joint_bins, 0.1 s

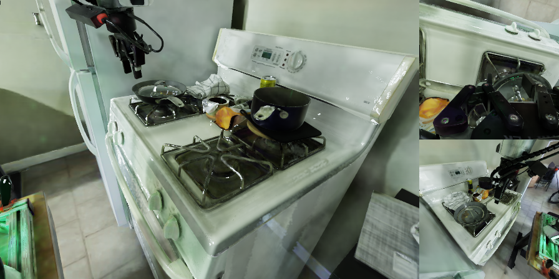R joints 10 -16 19 -131 7 124 15, 436 260 178, 11 9 -99, -17 98 7, 54. Camera 229 -370 344, 54 65 -53, 79 -61 5

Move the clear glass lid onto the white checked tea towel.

128 131 129 130 126 131 126 153
